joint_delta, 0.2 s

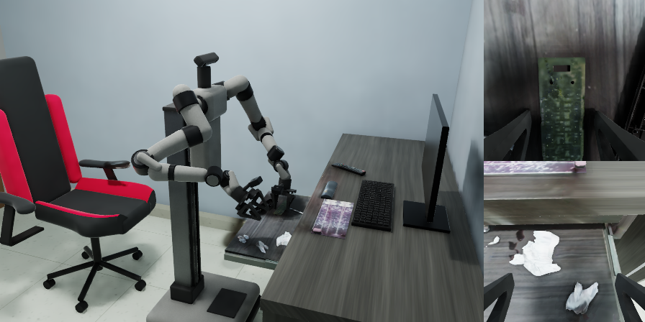R joints 54 57 37 -149 61 28 20, 398 -302 138, 84 -3 -54, -3 -100 1, 89. L joints -19 34 -59 -110 -29 46 -59, 394 2 16, -4 -29 -96, -100 10 1, 55. Torso joints 690. Base. Camera 825 -1692 877, -32 88 -34, 94 34 0

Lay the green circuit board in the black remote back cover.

L500501500500500500500499 B500500500
